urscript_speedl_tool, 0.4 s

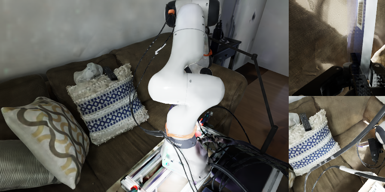R 311 786 1120, -4 83 56, -27 -55 79, 12. Camera 1158, 0 57 82, 100 0 0

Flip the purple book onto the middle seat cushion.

speedl(in_tool([-0.001, 0.000, -0.001, 0.00, 0.00, 0.00]), a=5)
rq_move(254)
